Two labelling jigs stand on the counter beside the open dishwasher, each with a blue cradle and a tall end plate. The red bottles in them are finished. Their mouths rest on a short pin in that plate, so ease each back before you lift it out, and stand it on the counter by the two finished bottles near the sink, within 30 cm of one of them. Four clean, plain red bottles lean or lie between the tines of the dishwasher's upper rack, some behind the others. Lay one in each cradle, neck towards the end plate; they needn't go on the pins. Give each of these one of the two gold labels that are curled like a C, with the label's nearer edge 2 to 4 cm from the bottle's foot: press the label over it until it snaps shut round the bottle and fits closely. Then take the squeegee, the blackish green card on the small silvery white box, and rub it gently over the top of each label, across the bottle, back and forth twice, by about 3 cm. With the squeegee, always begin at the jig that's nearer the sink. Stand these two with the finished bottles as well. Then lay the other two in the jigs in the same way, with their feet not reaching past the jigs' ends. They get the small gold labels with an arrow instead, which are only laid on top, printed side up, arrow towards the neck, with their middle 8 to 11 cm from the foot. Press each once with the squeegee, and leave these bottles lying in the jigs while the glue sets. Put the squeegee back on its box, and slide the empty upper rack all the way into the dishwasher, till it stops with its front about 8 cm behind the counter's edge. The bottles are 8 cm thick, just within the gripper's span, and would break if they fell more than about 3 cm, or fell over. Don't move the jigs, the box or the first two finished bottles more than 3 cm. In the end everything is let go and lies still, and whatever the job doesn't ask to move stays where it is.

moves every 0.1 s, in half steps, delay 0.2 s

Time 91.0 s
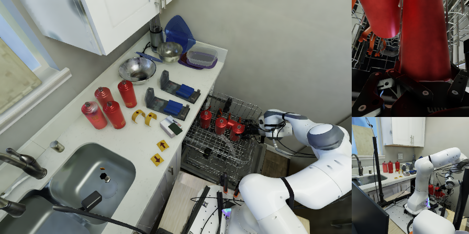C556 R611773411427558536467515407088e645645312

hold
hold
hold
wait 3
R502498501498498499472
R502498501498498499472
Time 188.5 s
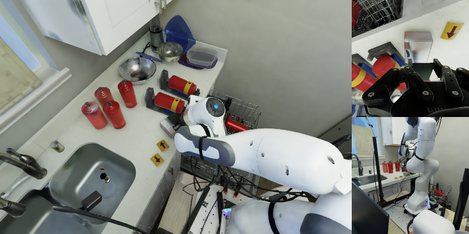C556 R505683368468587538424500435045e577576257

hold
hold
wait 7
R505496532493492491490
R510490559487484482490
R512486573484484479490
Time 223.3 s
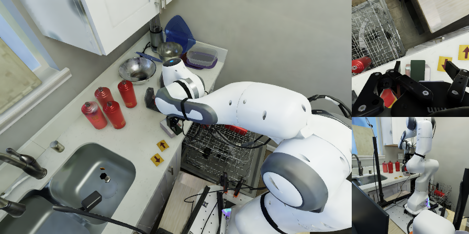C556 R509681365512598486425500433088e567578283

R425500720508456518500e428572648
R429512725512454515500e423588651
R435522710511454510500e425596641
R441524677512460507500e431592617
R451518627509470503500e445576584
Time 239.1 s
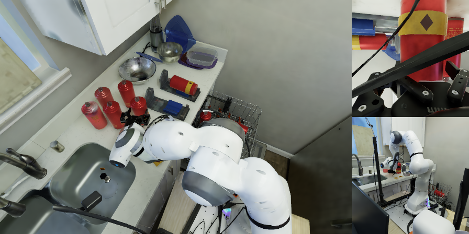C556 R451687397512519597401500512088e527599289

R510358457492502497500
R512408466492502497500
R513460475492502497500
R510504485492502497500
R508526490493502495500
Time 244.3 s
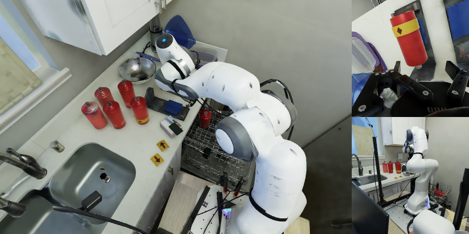C556 R504672440512591540431537438088e554594311

R527534538474476495500
R516522527484484496500
R511516523486488497500
R510514519489490496500
R513510518489492496500
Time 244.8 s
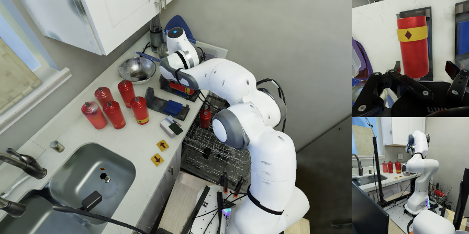C556 R510679446509596526444527422088e555601321

R515510518491492497500
R515512518491494497500
R515512516490494498500
R515512516490494498500
R512508515492496497500
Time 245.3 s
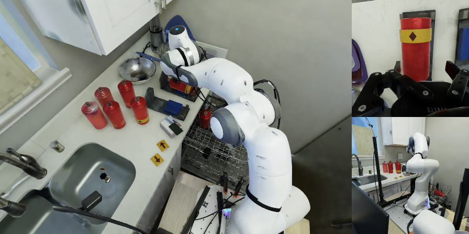C556 R512682448509598520450522416088e555606325

R508504512
R504500508
R502498505
R503498503
R506498502
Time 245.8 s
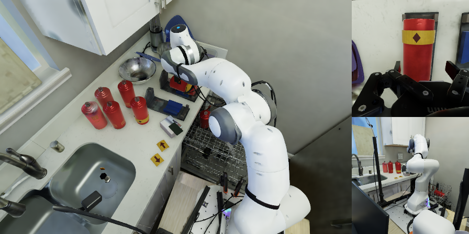C556 R513683449509598517453519414088e554610328

R506498502
R506500502
R504500501
R504500501
hold
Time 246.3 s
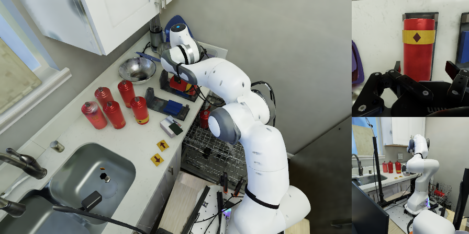C556 R514683450509598516453519414088e554611329

hold
R504530506500504496500
R504558512498504493500
R505576517497504490500
R504582518498502489500
R501574520498502489500
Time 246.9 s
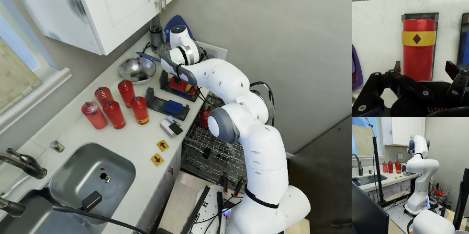C556 R514685450510598515452518414088e554612329

R500550517500502489500
R498536516501502492500
R499528515501502492500
R501524513503502492500
R501516509503500492500
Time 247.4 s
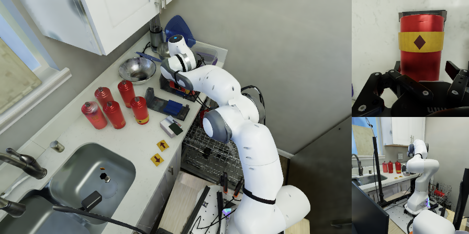C556 R515699452514598512452517414088e552621334

R501516509502500494500
R500514506502500494500
R502514507502500494500
R502516507502500494500
R502516507502500494500
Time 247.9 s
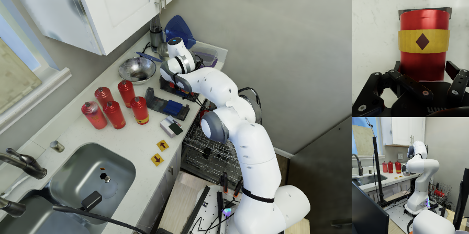C556 R515704453516598511452517414088e551625336

R502514507502500494500
R500508504502500494500
R500502504502500494500
R501498503502500494500
R501496503502500494500
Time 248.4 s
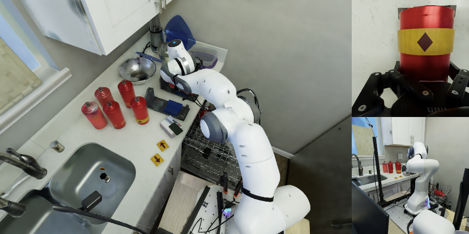C556 R515706454516598511452517414088e551628337

R501496503
hold
hold
hold
hold
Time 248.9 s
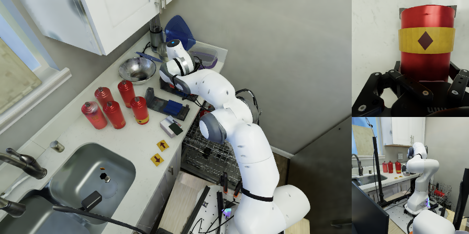C556 R515706454518598511453519414088e550628337

hold
R500500500500500500472
R500500500500500500472
R500500500500500500475
R501502498500500500478
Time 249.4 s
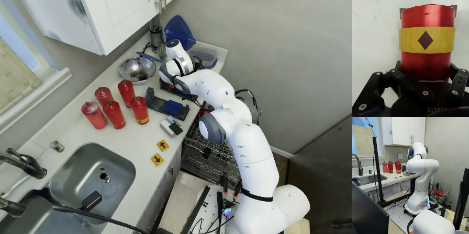C556 R516706454519598512452519414085e549629337

R501502498500500500478
R501502498500500500478
R503484497
R506464496
R514438490500500513490
R523412485500498523490
R532384478499496538490
R538364473500492551490
R538352467502490558490
R534352459503490561490
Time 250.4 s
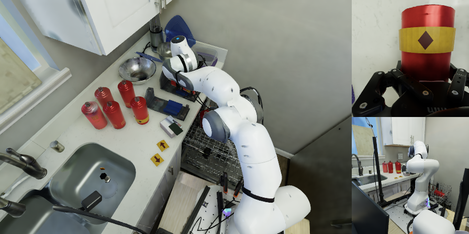C556 R518700454511599510450514415082e554623336

R519386460505490544490
R505422463507492528490
R490452471507492515490
R478468479507492511490
R478470485507494509490
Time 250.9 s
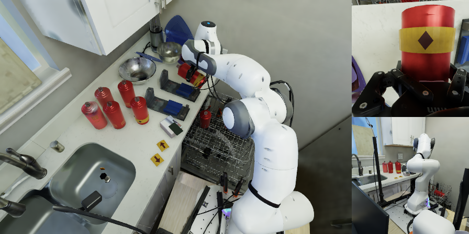C556 R526684451485599509449500414082e566608330

R485464494509494510490
R494462493508496507490
R501468492505498504490
R503482491
R502496494
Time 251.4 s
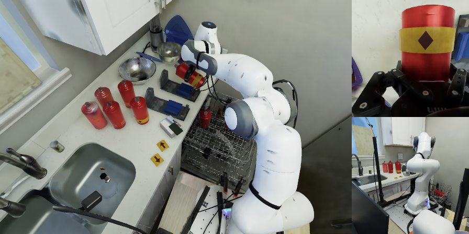C556 R523682450481598511451500413082e567605328

R498506499
R497510503
R497508508
R497504508
R498500510
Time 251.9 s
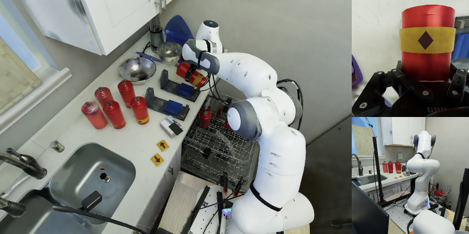C556 R524680448481598511451501413082e568602326

R498500510
R498500510
R498500510
R498500510
R497500508
R498500506
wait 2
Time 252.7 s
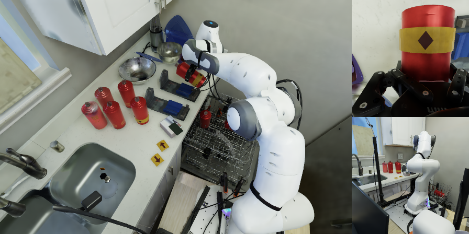C556 R524680449481597512451501413082e568603326

hold
R500500496
R500500496
R500500496
R466472477511504498490
R432444458525508495490
R405418439540512491490
